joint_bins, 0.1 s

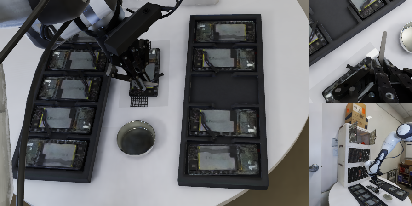R joints 1 51 2 -98 -28 128 -29, 567 -41 61, -26 -37 -89, -81 59 -1, 10. Camera 0 -207 864, 53 14 -83, 8 -99 -12

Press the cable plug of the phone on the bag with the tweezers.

128 128 128 128 128 128 128 0
